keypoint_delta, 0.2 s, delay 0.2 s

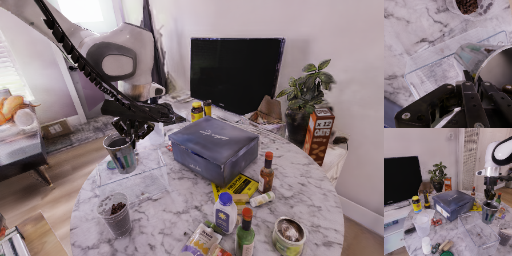R -218 325 525, -25 97 2, -97 -25 -3, 7. Camera 584, -4 47 88, 100 8 0

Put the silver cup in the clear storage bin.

R432505544505502495496500497
